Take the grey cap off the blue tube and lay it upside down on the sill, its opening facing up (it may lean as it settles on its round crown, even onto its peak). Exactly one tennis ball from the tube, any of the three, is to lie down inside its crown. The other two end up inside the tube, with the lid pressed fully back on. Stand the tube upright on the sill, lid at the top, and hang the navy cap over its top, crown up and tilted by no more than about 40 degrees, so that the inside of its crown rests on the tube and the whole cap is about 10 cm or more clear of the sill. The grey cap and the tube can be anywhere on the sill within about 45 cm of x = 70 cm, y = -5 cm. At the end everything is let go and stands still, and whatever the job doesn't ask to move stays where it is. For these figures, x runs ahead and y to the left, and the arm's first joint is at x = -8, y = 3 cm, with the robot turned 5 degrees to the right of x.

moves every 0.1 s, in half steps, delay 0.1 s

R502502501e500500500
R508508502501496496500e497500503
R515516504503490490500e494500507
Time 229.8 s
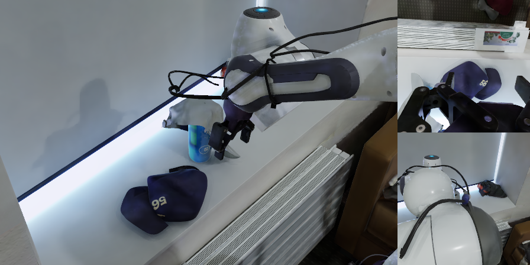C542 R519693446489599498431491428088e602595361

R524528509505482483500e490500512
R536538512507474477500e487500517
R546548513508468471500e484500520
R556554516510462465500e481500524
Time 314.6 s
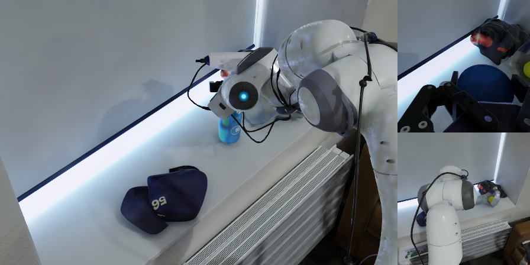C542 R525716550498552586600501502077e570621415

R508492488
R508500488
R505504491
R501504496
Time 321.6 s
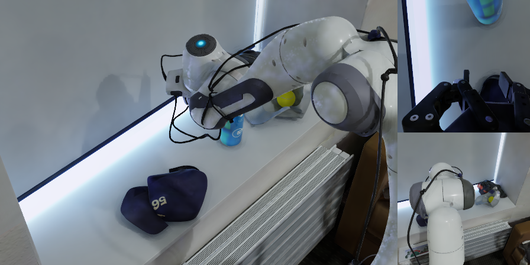C542 R500726511498595532561526425047e570616409

R454558466459532513500
R453562468457532513500
R452564470455532512500
R458564473455530510500
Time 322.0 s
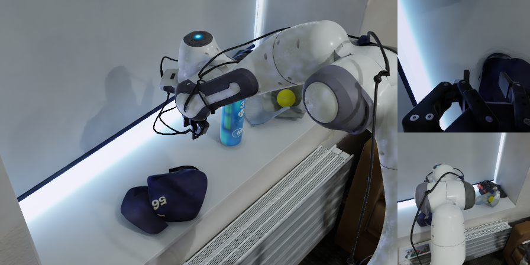C542 R493734508492599513547515413047e569623416

R460562478459526507500
R468554481463522506500
R474546482470518502500
R482538482475514499500
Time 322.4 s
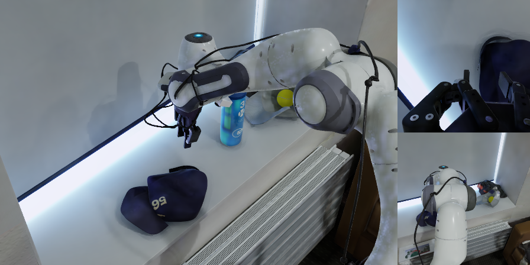C542 R488742507487599498537503407047e567631423

R487532480480512498500
R490526476482510497500
R493524475482510497500
R494522476483508495500
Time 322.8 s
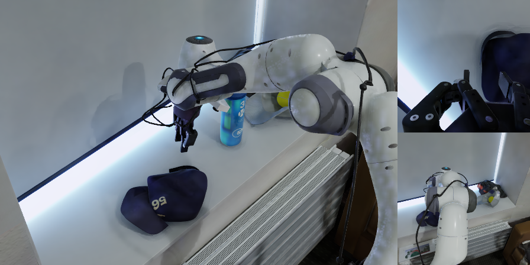C542 R486746507484598492534498406047e567636426

R496522476483508495500
R498518477485508496500
R498514477487506494500
R501508475490504493500
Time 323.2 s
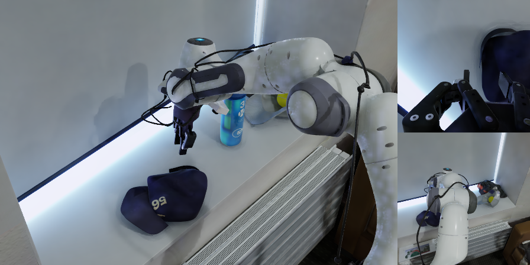C542 R486748507483598489532495405047e567639428

R501504475491504493500
R501502473491504493500
R503502474491504493500
R502502478493502494500
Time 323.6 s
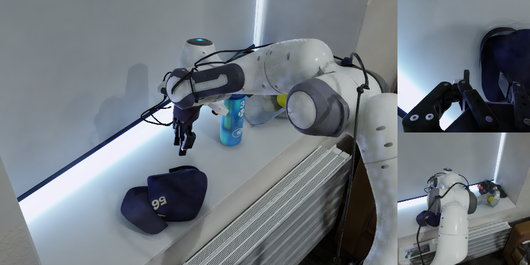C542 R486748506484598487531492405047e566640428

R503502488497502495500
R504502495
R504502499
hold
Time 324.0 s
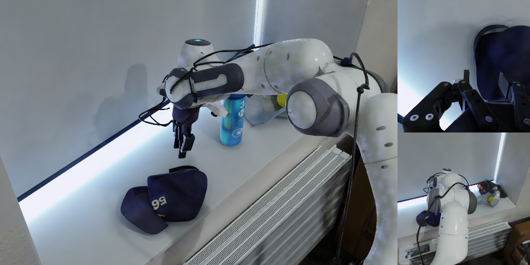C542 R486748504484598485529490405047e566640428

hold
hold
hold
hold
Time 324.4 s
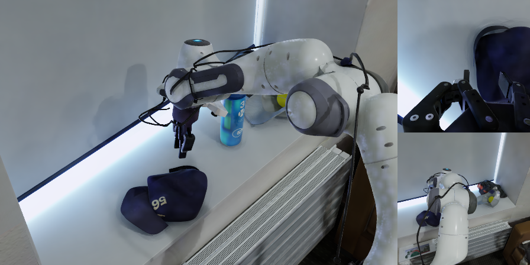C542 R486749504485598485530490405047e566640428

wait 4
R501528498
R501550498500502500500
R501564498
R496568499
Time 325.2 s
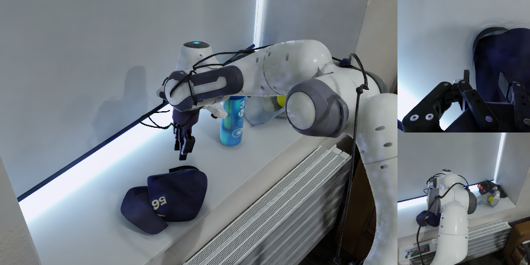C542 R486753503486598484529489405047e566642429

R494560500
R491548502504502501500
R491536502
R491526504
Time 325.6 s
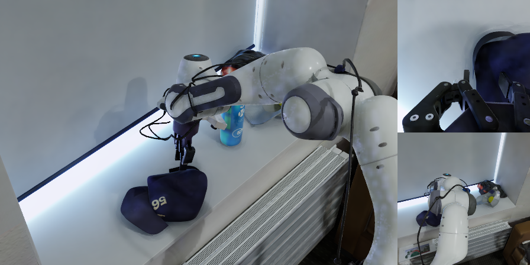C542 R486760502487598484529489405047e565645430

R493522504
R491526502
R491532502
R489538501
R490542499
R490540499
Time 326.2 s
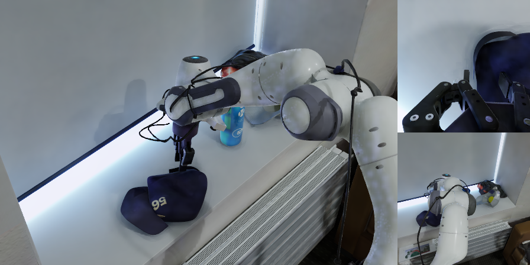C542 R486761502487598485529489405047e565645430

R490538499
R490536499
R490536499
R490536499501502502460
R490536499501502502460
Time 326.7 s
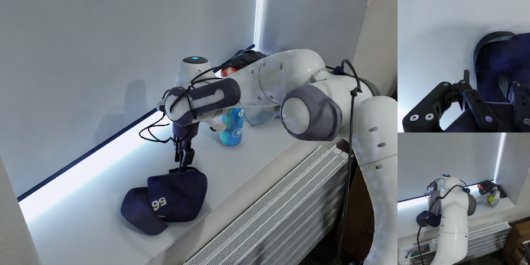C542 R486761502487598485529489405044e565646430

R490536499501502502460
R493526502501502502467e493516502
R493520504501502502477
R494512507503500503487
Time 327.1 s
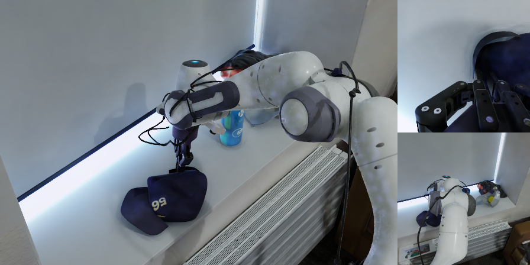C542 R486765501487598484529488405003e564647430

R493504509
R493502510
R493502509
R493502509
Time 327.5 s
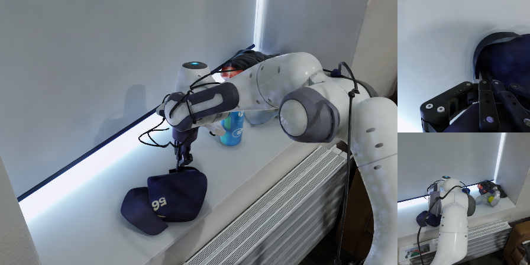C542 R486765502487598485528489405000e564647430

R494502507
R495502503
R496502501
hold
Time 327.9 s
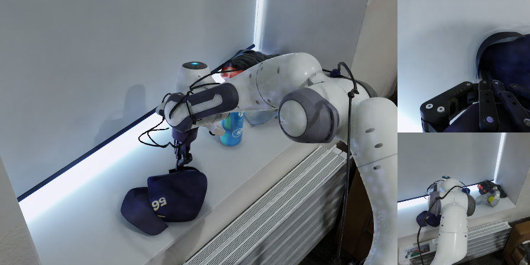C542 R485765503486598486528491405000e564647430

hold
hold
hold
hold
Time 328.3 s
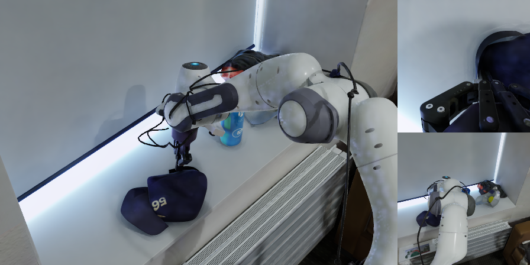C542 R485765502486598486528490405000e564647430

hold
hold
R500494500500500500514
R500488500500500500512
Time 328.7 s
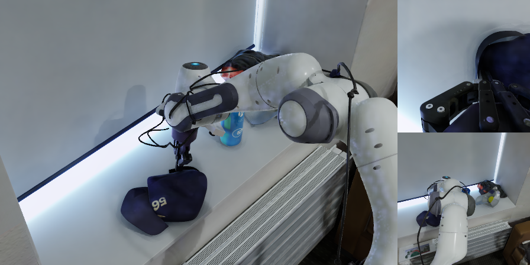C542 R485765502485598486529490405003e564647430

R500486500500500500510
R500488500495500496516
R499488498491498495516
R499490496487496494531
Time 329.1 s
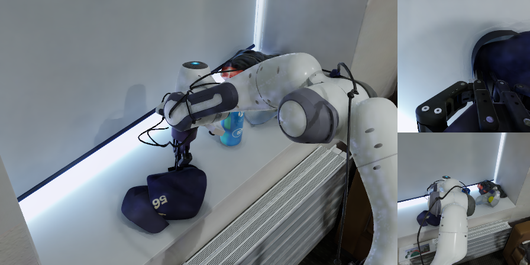C542 R485764503486598485529490405013e564648431

R497494495485496496531
R497500497487496496534
R496504499490498497534
R496508499492498498534
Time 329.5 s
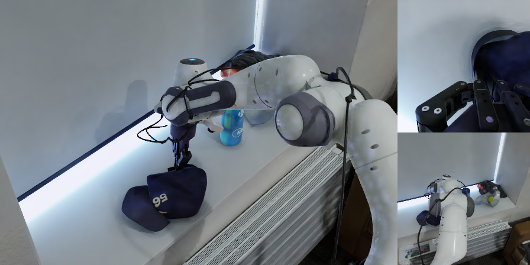C542 R484764503488597480530485406013e563651431

R499510498494498498534
R501510496494500498534
R502516494494500498534
R502516494496500499534
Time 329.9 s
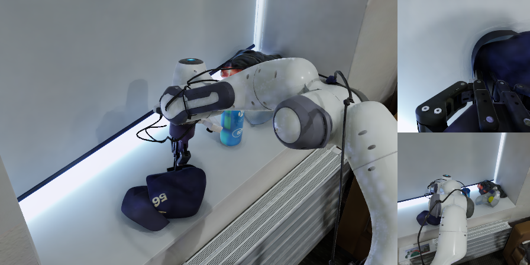C542 R484765503488597480530484406013e562653432

R502516494496500499534
R502516494496500499534
R502516494496500499534
R502516494496500499534
R502516494496500499534
R502516494496500499534
R502516494496500499534
R501508496496500499490
R500500500496500499490
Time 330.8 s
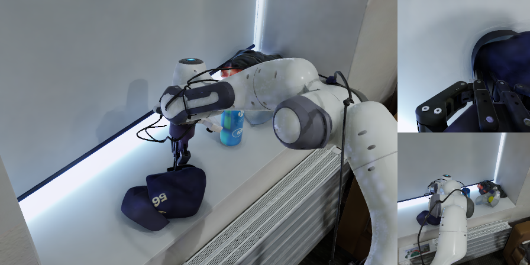C542 R484765503488597479530484406013e562653432

R500484500496500499490
R501468498
R503458497
R504450495
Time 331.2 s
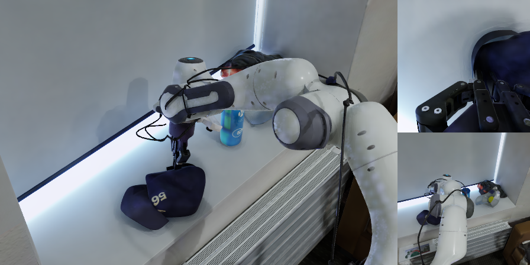C542 R483763504487597480530485406003e562653432

R507456491495498496540
R508466488495498496540
R508474486495500496540
R508482486495500496531
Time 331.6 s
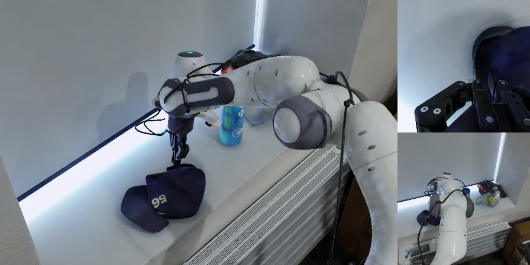C542 R483760505487597480531485406025e562653431

R510484486495500496522
R510484486495500496512
R508484488
R507486491
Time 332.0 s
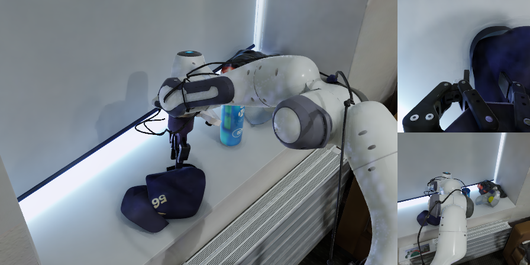C542 R483759504488597478531483407047e562652431

R505490495
R505496497
R505502497
R503504497
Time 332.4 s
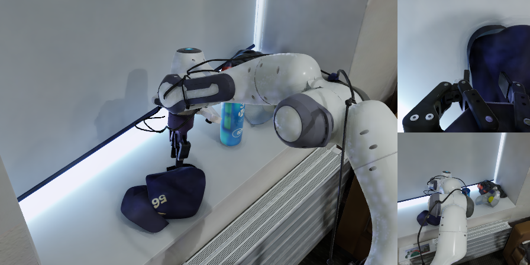C542 R483757503488597478531482407047e562651431

R503504497
R501504498
hold
hold
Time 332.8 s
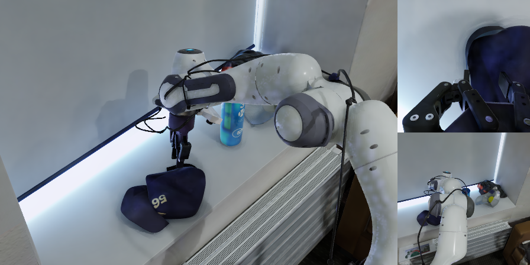C542 R484758503489597477530481407047e562651431

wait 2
R497506512502496499500
R495514519501494496500
R493522523502492494500
R490530526502490494500
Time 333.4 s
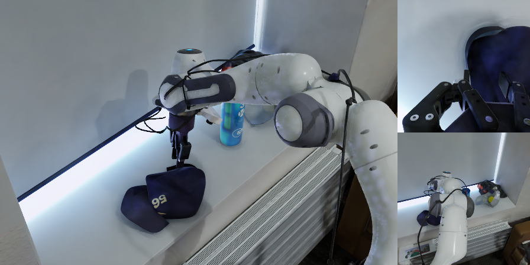C542 R484758503490597477531481407047e562652431

R488540521502492494500
R489544518501492496500
R490544514501494496500
R494534515502494499500
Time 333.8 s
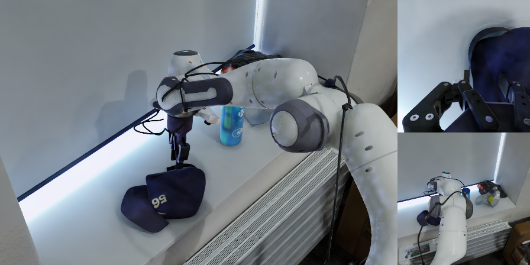C542 R483761503491597476532480407047e561656432

R494532515502494499500
R494538513502494499500
R495542511502494499500
R495546511502494499500
R495546511502494499500
R495546511502494499500
R495546511502494499500
R495546511502494499500
R495546511502494499500
R495546511502494499500
R495546511502494499500
R495546511502494499500
R495522511502494499500
R497496512502494499500
R492502521502494499500
R485508529502494499500
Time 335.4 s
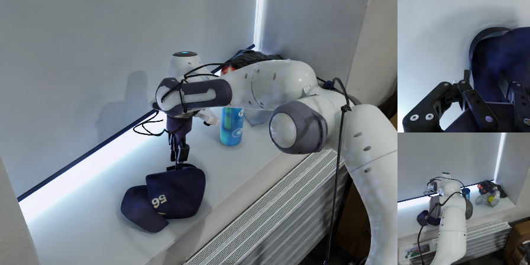C542 R483761504491597476532480407047e560657432

R488512528502494499500
R489526524502494499500
R493538519503494497500
R496542513503492497500
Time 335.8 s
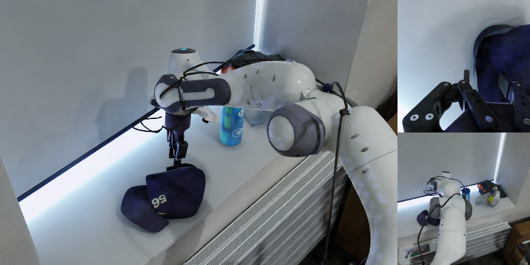C542 R482761506491597477532481407047e560659432

R497540512503492497500
R499538512502494499500
R498536514502494499500
R499540512502494499500
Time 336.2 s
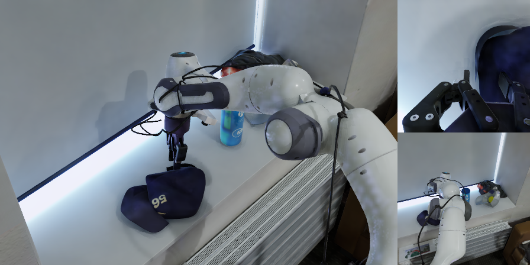C542 R481763505491597477532480407047e559662432

R499538512502494499500
R499538510502494499500
R499536510502494499500
R497528512502494499500
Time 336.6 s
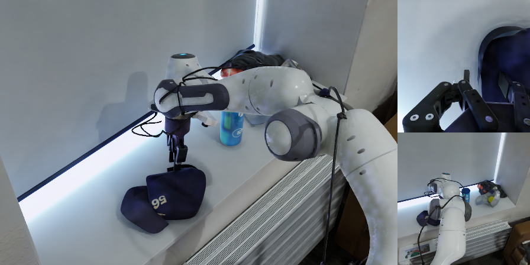C542 R482765505492597476532480407047e559663432

R496522515504494499500
R495518517504494499500
R495514517504494499500
R493504517
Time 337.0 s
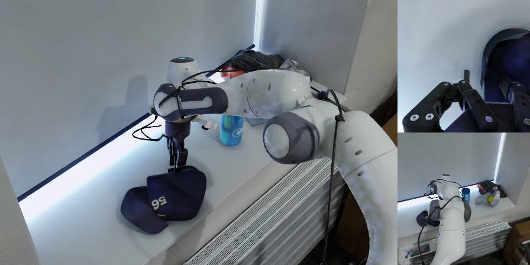C542 R482768505493597476533480408047e558665432

R496494515
R499488512
R502490507
R503492503
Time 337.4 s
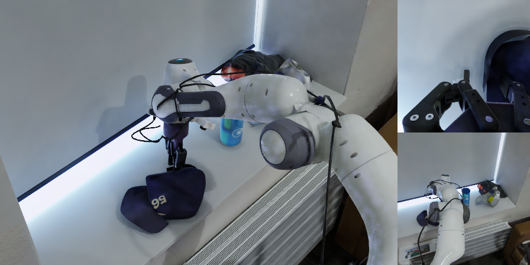C542 R481768507493597478535481408047e557668432

R502496499
hold
R501500496
R501500496
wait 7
R501500496500500500460
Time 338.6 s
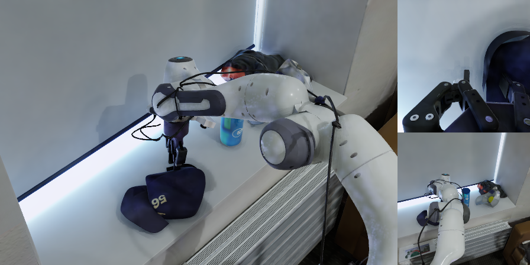C542 R481768507493597478535481408047e557668432

R501500498500500500460
R501498498500500500460
R500498500500500500467
R500496500499500502477
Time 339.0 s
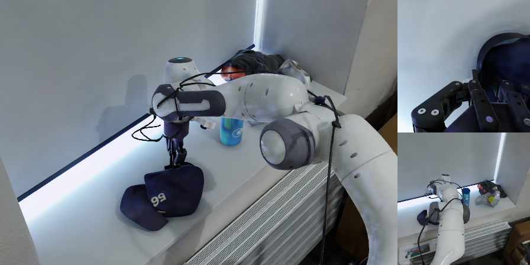C542 R481768507493597477535481408023e557668432

R500496500499500502478
R500496500499500502478
R500496500500500500478
hold
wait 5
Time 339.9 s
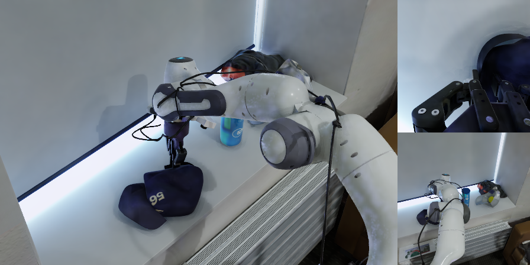C542 R481768507493597477535481408023e557667432

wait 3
R502474499
R504446495
R506420493
R509404490
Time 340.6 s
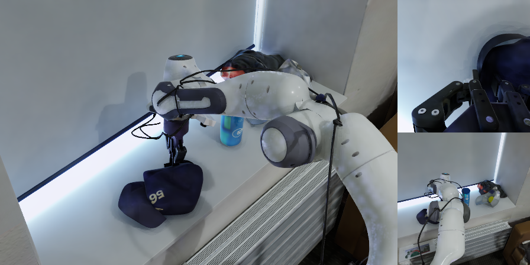C542 R481763507493597478535482408023e558664432

R513396485498506499490
R516396482499510498490
R524392480500528494490
R529388477501542490490
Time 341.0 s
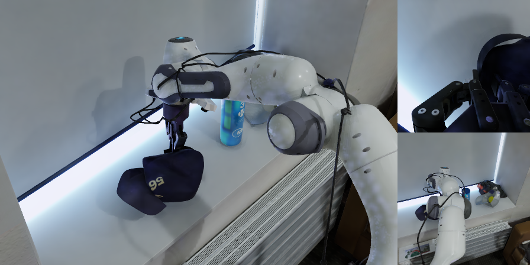C542 R482748507493598480533484407023e560652430

R540386482503552490490
R549386489503556490490
R558392502504558493490
R564398510505560495490
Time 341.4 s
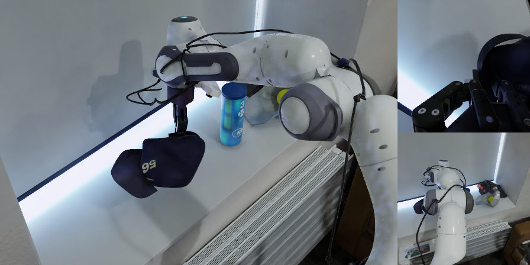C542 R488731507494599485509485401023e564638426

R568408517505562497490
R569414522504562499490
R569420528504562501490
R568424530505562504490
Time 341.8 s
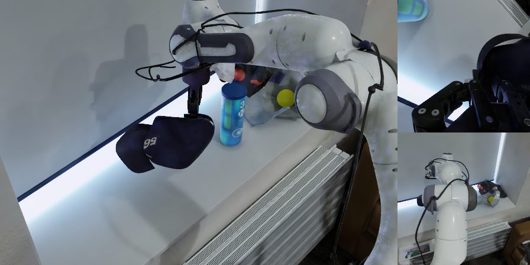C542 R500717511494599489481488403023e570627421

R570428532505562505490
R569432534505562505490
R566442531504558507490
R556454529504552507490
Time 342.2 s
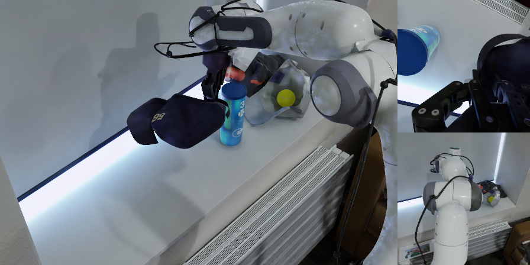C542 R513707516493600494454491412023e575620417

R545464523504544509490
R522478517502532509490
R515484515502526509490
R510488515502522507490
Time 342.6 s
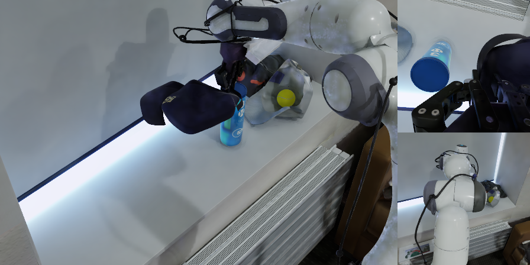C542 R521703518491599496440491420023e579617414

R508490517502520507490
R508490517502518507490
R504490516502518509490
R502488515502516509490
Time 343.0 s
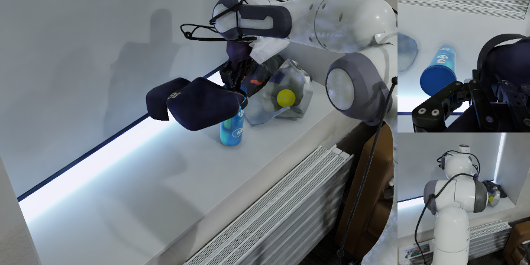C542 R525703519491599496435491424023e580616414

R502488515502516509490
R499488516504514507490
R498488516504514507490
R492490514502512507490
